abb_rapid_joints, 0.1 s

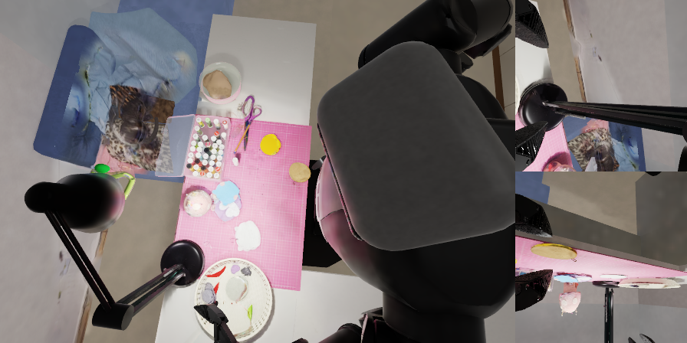R joints 62 -34 23 -97 92 10 -46, 32 -139 20, 77 56 -30, 24 18 95, 44. L joints 19 10 28 -154 -14 74 -56, 380 331 238, 78 -23 -58, -28 -96 0, 92. Camera 225 61 882, 2 -19 -98, -100 -8 0
T_ROB_R: MoveAbsJ [62.3,-33.6,23.2,-97.0,92.1,9.6,-46.1], vmax, fine, tool0;
T_ROB_R: g_MoveTo 43.9;
T_ROB_L: MoveAbsJ [18.7,10.4,27.6,-154.0,-14.3,74.3,-55.7], vmax, fine, tool0;
T_ROB_L: g_MoveTo 92.4;

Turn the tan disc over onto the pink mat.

T_ROB_R: MoveAbsJ [58.7,-31.9,24.2,-93.2,92.2,8.4,-48.6], vmax, fine, tool0;
T_ROB_R: g_MoveTo 45.1;
